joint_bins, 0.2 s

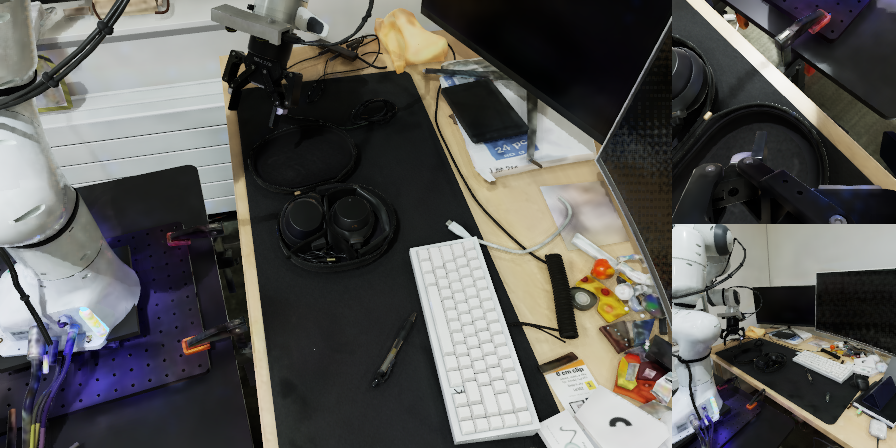R joints 13 17 24 -125 -10 104 4, 319 220 113, -44 -39 -81, -63 78 -3, 88. Camera 229 -532 774, 19 57 -80, 95 -31 0

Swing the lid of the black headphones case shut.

131 138 128 135 125 125 127 255
